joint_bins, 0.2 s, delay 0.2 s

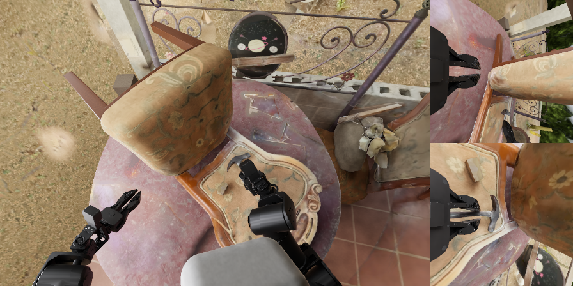R joints -11 -6 34 -128 35 86 34, 476 -64 101, 65 23 -73, 54 -82 21, 22. L joints 57 38 40 -127 43 15 -24, 357 392 152, 83 -35 -43, -38 -92 0, 13. Camera 158 11 960, 47 7 -88, 3 -100 -6

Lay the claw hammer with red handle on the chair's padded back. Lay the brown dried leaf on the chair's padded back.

131 129 128 129 128 125 126 0 121 132 126 140 128 124 123 12
